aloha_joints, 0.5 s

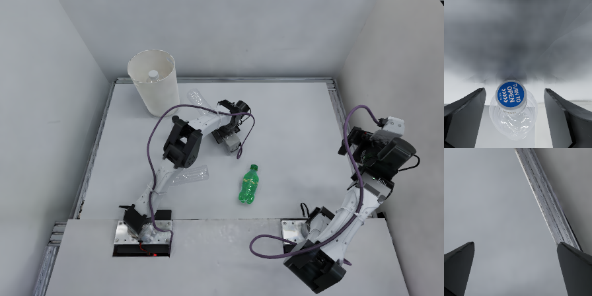R joints -43 40 44 -29 -24 -7, 232 -429 264, 88 -26 -39, -30 -95 -5, 88. L joints -39 151 129 -62 -23 106, 475 46 17, 31 24 -92, -60 80 1, 64. Camera -160 18 956, 48 0 -88, 0 -100 0
[-0.676, 2.635, 2.244, -1.074, -0.402, 1.848, 0.74, -0.752, 0.703, 0.764, -0.501, -0.426, -0.124, 1.00]

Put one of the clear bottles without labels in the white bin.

[-0.668, 2.644, 2.241, -1.052, -0.402, 1.851, 0.73, -0.752, 0.703, 0.764, -0.501, -0.426, -0.124, 1.00]
